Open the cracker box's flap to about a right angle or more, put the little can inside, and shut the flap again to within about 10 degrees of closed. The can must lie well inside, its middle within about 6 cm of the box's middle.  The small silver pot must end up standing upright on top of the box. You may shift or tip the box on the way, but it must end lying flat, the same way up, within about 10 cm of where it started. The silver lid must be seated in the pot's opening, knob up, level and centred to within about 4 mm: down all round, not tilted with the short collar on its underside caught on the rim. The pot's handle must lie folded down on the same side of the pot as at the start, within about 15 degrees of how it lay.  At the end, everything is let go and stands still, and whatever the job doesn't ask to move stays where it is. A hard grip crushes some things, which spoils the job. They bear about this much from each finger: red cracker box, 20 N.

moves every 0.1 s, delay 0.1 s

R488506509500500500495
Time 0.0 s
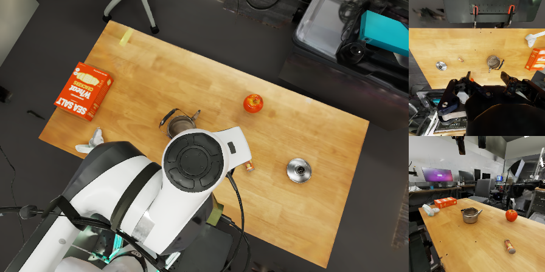C576 R501659280503599514409497541083e432578171

R476512517500500500495
R456523532501500499487
R441531544502501499491
R431537549502501499484
R428540549501502499492
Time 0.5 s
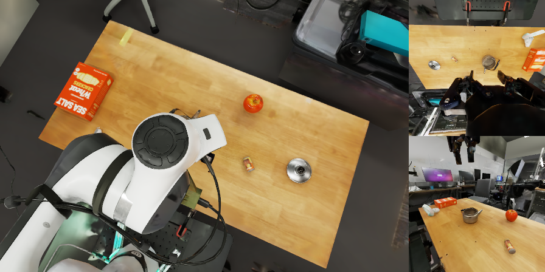C576 R488665289504599514408498540067e433577173

R428540547501502499483
R428540547501502499491
R426541545502502500482
R425541543502502500490
R423542540501502501485
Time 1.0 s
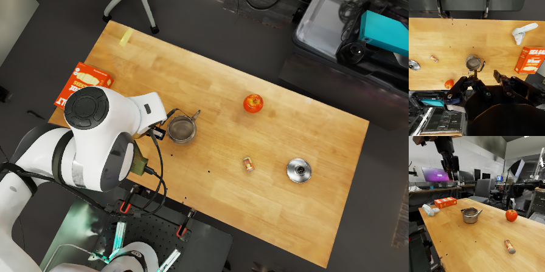C576 R459679305506599516408500540044e435574185

R421542538501502501493
R419541536501502501488
R418540534501501500493
R417541530501501500487
R416542527501501500493
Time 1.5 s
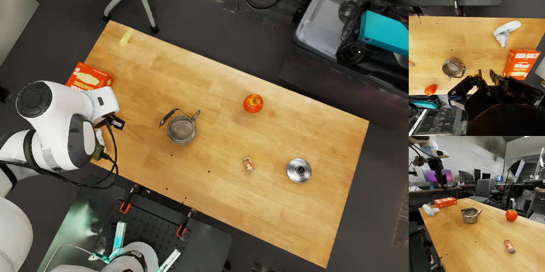C576 R428695316508598517408500540025e435572203

R415542524501502501487
R414543522500502502493
R414542522500502502487
R413543521500502502493
R427546519500502502491
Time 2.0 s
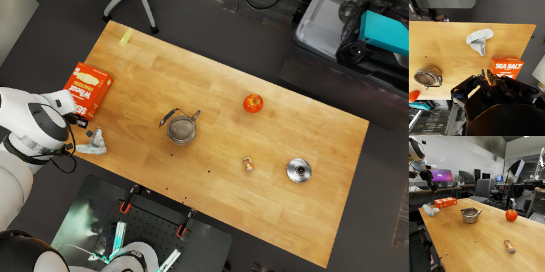C576 R396709320509598519408501539007e437576226

R442549516
R467546514
R485541513499503499500
R496526511
R500513510
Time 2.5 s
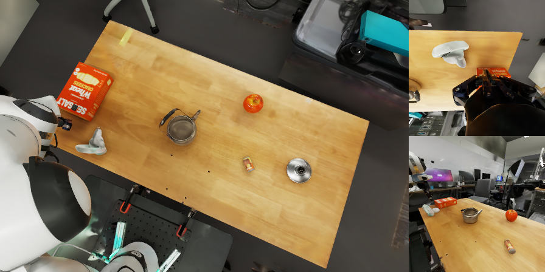C576 R378725322507598518408499540000e436585247

R501503509
R501498507
R501497505
R502498503
R502499502
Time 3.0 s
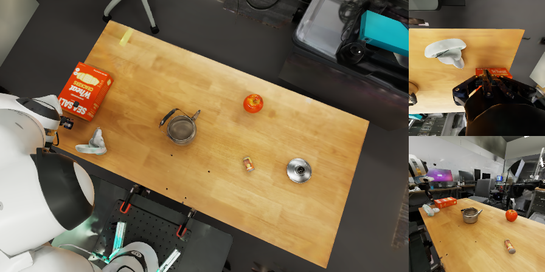C576 R378727324507598518409499541000e436588250

R503500501
R502500500
hold
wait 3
R500514500
R499528500
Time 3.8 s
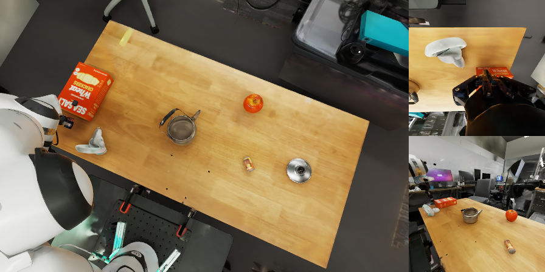C576 R378727325509598519409500541000e435588250

R498541501
R494549503499501502500
R494541509499501503500
R495531513499501504500
R501518516499498504500
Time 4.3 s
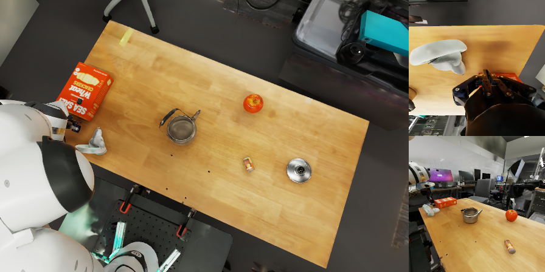C576 R380739325512598519409503542000e433594256

R507509517500495504500
R514504514500490503500
R521503511500486503500
R526503510499483504500
R530503508499481504500
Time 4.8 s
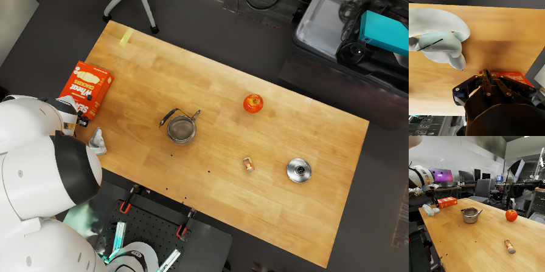C576 R385742331511597520407503536000e435596259

R534503509498479504500
R535502510498478503500
R535501512499477503500
R533501514499477504500
R530501516499476504500
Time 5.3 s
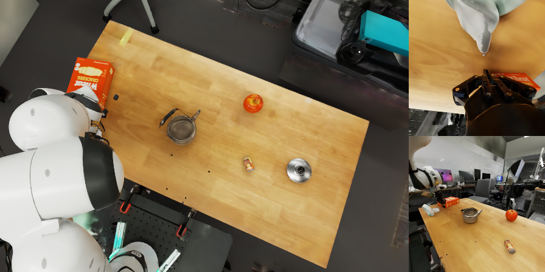C576 R400742337507598521401504514000e444597260

R528502518499476504500
R525502521499477505500
R523501525499477505500
R520501529499478505500
R518501531499478506500
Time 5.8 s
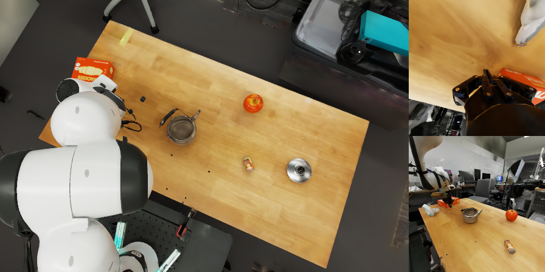C576 R414742344502598521401505487000e455599262

R515502529499481505500
R513503526499483505500
R505503518499488504500
R499502511499492504500
R495501506499496503500
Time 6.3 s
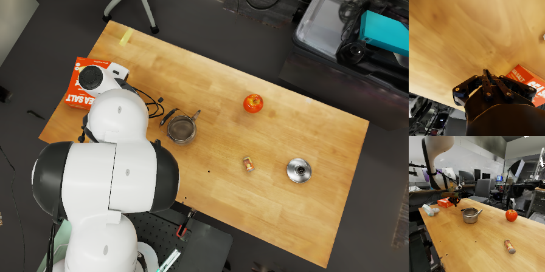C576 R421743353496598520406503467000e464604264

R494499503499497503500
R495498502499498503500
R497498502499498503500
R499499501
hold
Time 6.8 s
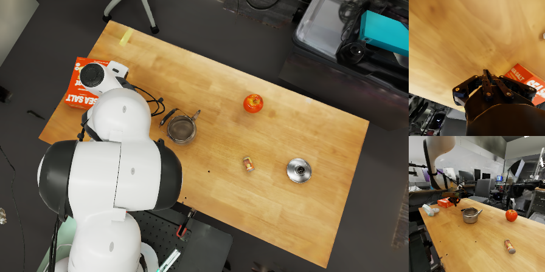C576 R420743354494598519406501465000e465605264

hold
hold
hold
hold
hold
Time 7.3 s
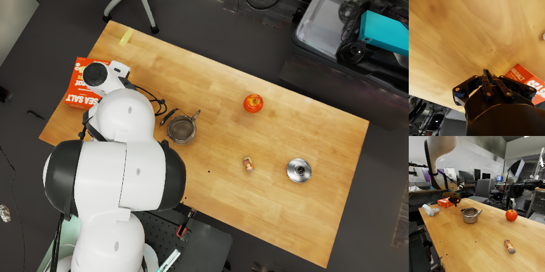C576 R420743354493598519407500464000e467606264

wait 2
R500485500
R500471500
R496454500
R494443498501500498500
R479448494503499498500
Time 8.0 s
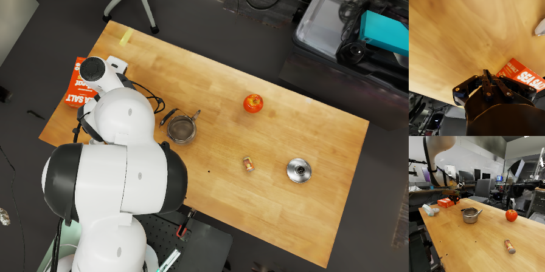C576 R418738356490598519407498464000e468605263

R466459490504498498500
R447477487506498499500
R434489488507499500500
R423495491509499501500
R421498495510499502500
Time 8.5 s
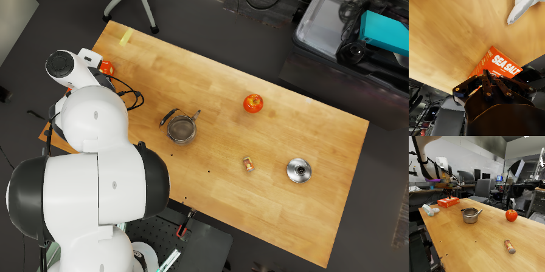C576 R402724355488597523408498461000e461598259

R423497500511499502500
R424495504512499502500
R431495507511500502500
R436497507510500503500
R453505506508500503500
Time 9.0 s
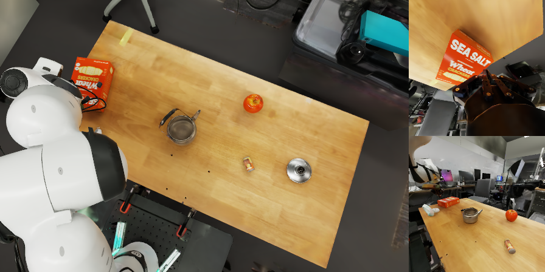C576 R368724352484593533410500457000e442599262

R467513506507500503500
R485522505505501503500
R495526503503501502500
R499520503502501502500
R498511503
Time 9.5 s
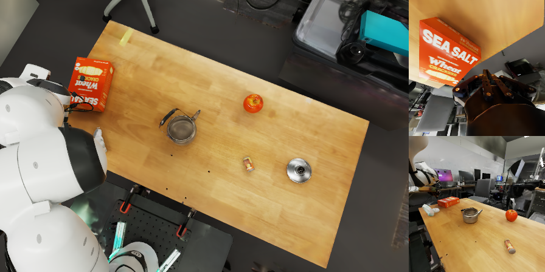C576 R359729352483591538410501457000e433602264

R496503503502500502500
R496500503502500502500
R496499502
R496500501
R497501500
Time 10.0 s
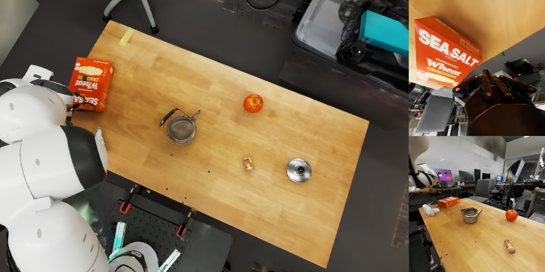C576 R359730353482591538410501456000e433604266

R498501500
hold
hold
hold
hold
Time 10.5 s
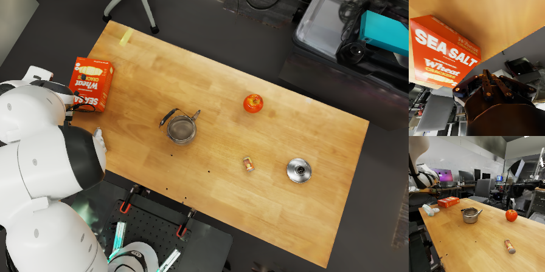C576 R358731353481590539410500457000e432604266

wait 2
R501510500
R502519501
R507519501
R510515500
R515508498
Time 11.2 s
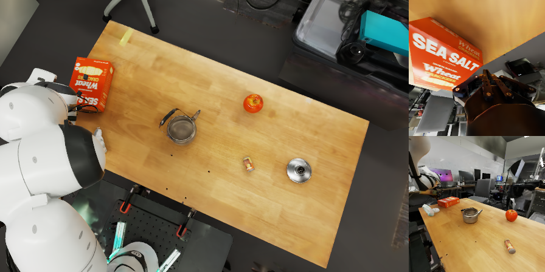C576 R359734353482590539410501457000e431606267

R518502496
R522499492499499499500
R525498487
R531496483497497499500
R537494482497496498500
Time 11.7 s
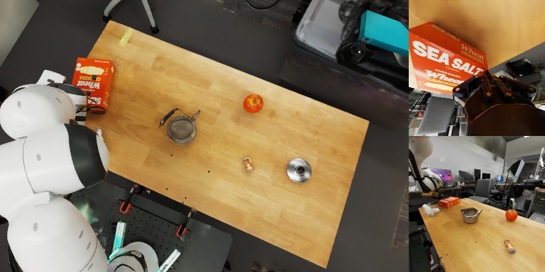C576 R364738353481590539410500457000e432607268

R542492481497495498500
R543491481497495497500
R543491481497495497500
R542491481496495497500
R541491483496495498500
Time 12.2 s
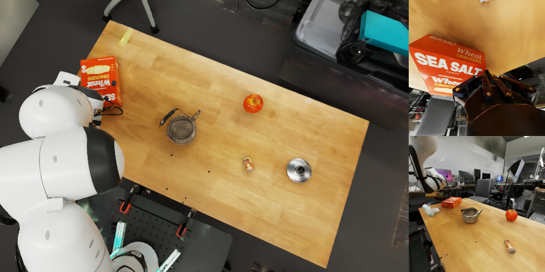C576 R379738350481591536412500453000e441604266

R541492485496495498500
R538492487496495498500
R534493487497496497500
R523493488497497497500
R514494488498497497500
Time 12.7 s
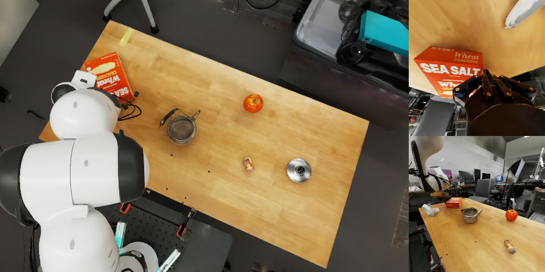C576 R392738349480592533414499450000e451602265

R505480488498498497500
R501467489498498497500
R502457491498499497500
R506453491498499496500
R516465500498498496500
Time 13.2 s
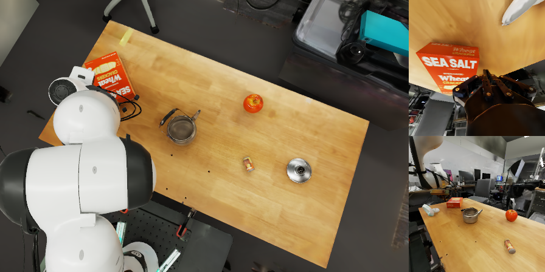C576 R391730350478592532414498449000e455600262

R524478509498498495500
R534492527498498496500
R540500544498498497500
R541504558
R540508566498498500500
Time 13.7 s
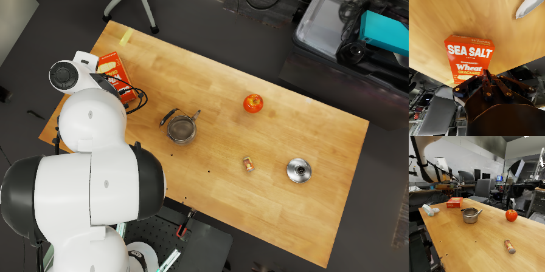C576 R399723358482593533414501450000e459597259

R538510570498497502500
R536511571498497502500
R531510566498497503500
R527509560498497503500
R518507547498497503500
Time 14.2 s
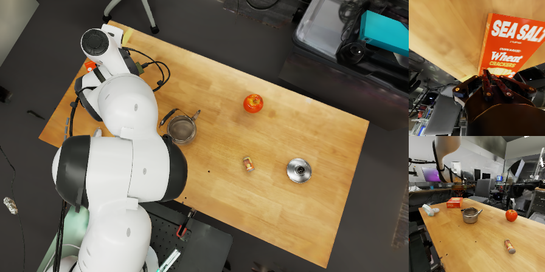C576 R417725385484593534414504450000e467612268

R512505536497497503500
R504502521497497502500
R498500510497497502500
R495498503497497502500
R494498499497497501500
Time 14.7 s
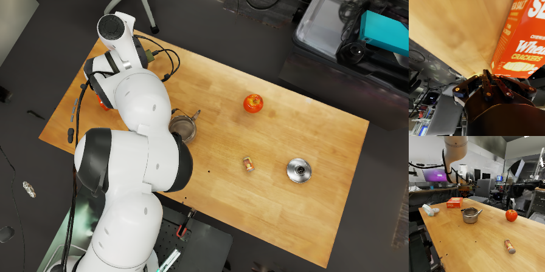C576 R423728397483592535413502450000e469622273

R495497498497497501500
R496497497497497501500
R497497497498498501500
R498498498
hold
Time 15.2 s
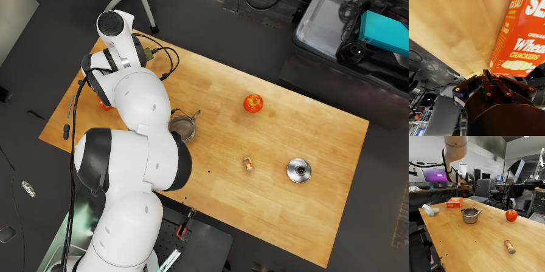C576 R422727397481593532414501448000e469623273

hold
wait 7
R500512501
R500523502
R497529502
R496530505
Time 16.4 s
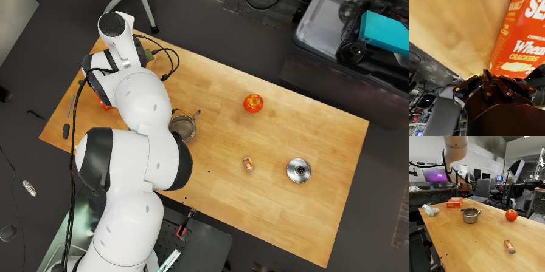C576 R422730395480593531415499448000e469624273

R491522506
R487513506503500499500
R485505505503499498500
R485501504503499498500
R482500503503496498500
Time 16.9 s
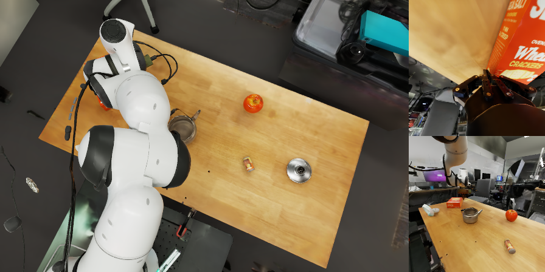C576 R418736394479593529415497447000e468627275

R480500502503494498500
R477500500503491498500
R474500499503489499500
R472501497503488499500
R471502494502488499500
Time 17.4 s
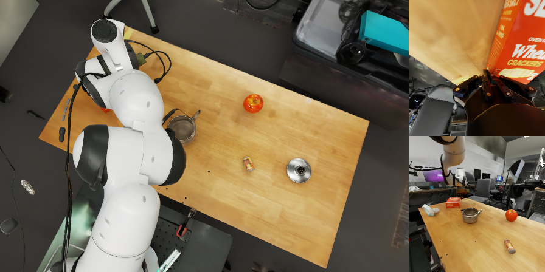C576 R410735393477593528420499440000e465627276

R473504493501488499500
R475504492501489499500
R483503495501492499500
R491503497501495499500
R496503498501497498500
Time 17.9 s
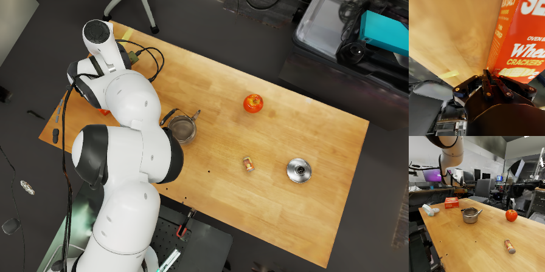C576 R402735391473593526428499430000e464629277

R499503499
R499503499
R499503499
R499503499
R499502500
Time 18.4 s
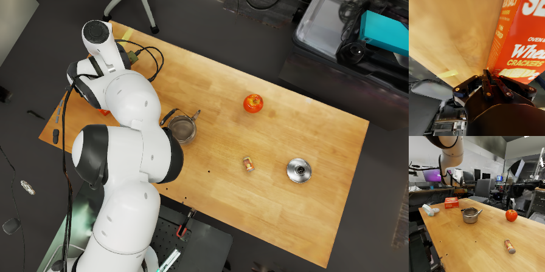C576 R401736391473593526430500429000e464629277

hold
hold
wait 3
R509489505499502500500
R517478509499503500500
R527473501497511499500
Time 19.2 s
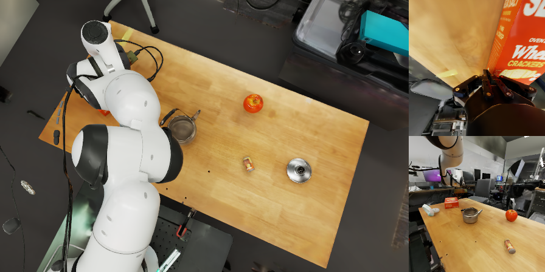C576 R401736391474593526430501428000e464628276

R535470489495518498500
R541474468492527497514
R547480450489533496505
R551483437488538495506
R554483431488540494500
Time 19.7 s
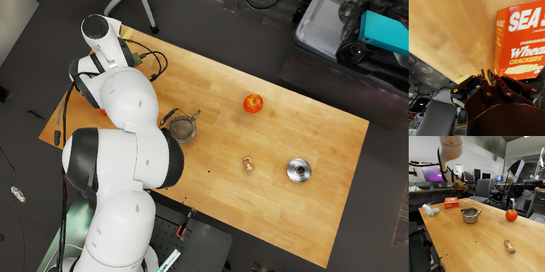C576 R414730388484595526414499450008e465619272

R554483429488542494506
R553482429489542493500
R551482428488542493506
R549482428488542493500
R548483429488542494506
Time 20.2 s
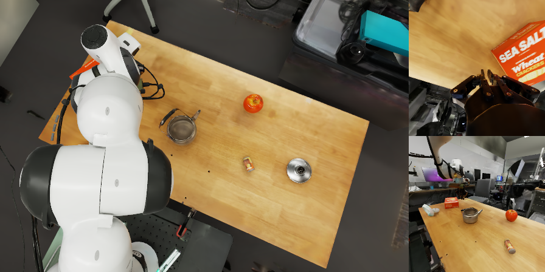C576 R434727367502599515400502499014e461600261

R546484430489542494500
R545485431489542494506
R544485432489541495500
R542486433489541495507
R541486434489541495500
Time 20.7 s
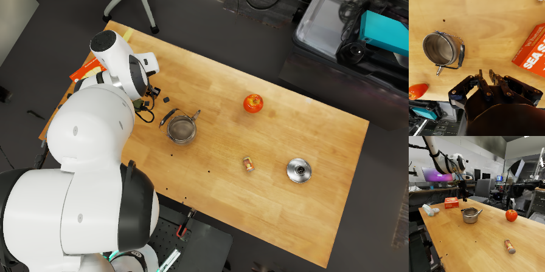C576 R454723345514599496414514549022e458590251

R540487434490541495506
R538487435490541495500
R537488436490540496505
R536489438490540496500
R531492445491535497500
